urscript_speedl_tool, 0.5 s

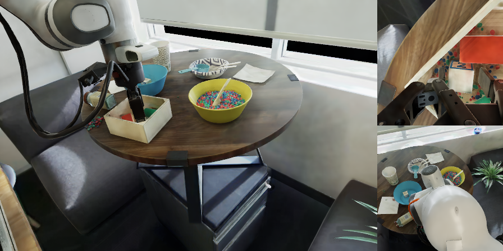R -167 351 500, 6 98 -20, -28 21 94, 47. Camera 379, -6 60 80, 99 10 0

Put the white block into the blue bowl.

speedl(in_tool([0.000, 0.000, -0.001, 0.00, -0.01, 0.00]), a=5)
rq_move(235)
